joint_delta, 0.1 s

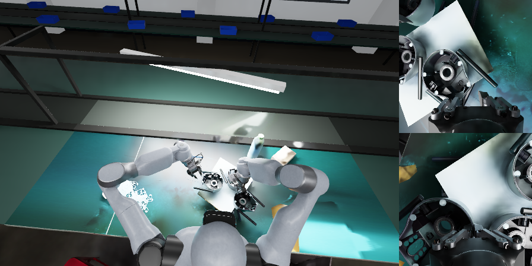R joints -100 -76 48 108 59 -5 -48, 401 -184 148, -5 -3 -100, 90 44 -6, 5. L joints 132 46 -98 -99 -19 -11 62, 467 71 193, 1 -34 -94, -50 81 -30, 28. Camera -94 58 1240, 67 3 -74, 8 -100 3

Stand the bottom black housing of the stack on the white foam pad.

R467485571444643345484495 L500500500500500500500501
